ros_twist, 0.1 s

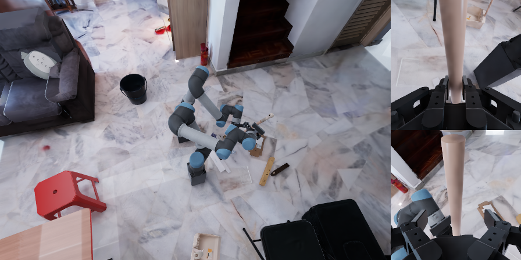R 429 -226 760, 55 62 -57, 54 -78 -33, 85. L 371 -126 433, -36 -62 -70, -93 24 26, 18. Camera -175 -786 1945, 15 48 -86, 96 -29 0

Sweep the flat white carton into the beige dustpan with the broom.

right_twist: {linear: {x: -0.019, y: -0.021, z: 0.017}, angular: {x: 0.00, y: 0.00, z: 0.00}}
right_gripper: {position: 0.085}
left_twist: {linear: {x: 0.000, y: 0.000, z: 0.000}, angular: {x: 0.00, y: 0.00, z: 0.00}}
left_gripper: {position: 0.000}
